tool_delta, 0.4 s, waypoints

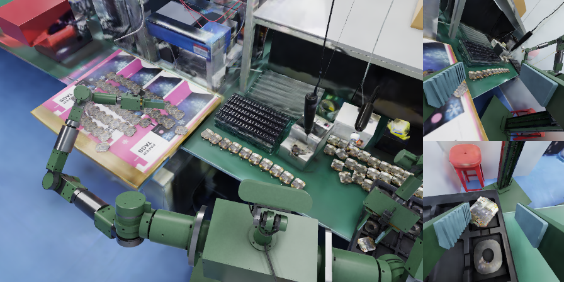R 560 1043 360, -47 75 -47, -75 -4 66, 63. L -209 871 828, 96 25 10, 24 -60 -77, 80. Camera 1119, 0 80 59, 100 0 0

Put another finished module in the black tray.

R440578439462501542505 L498501503500499500501
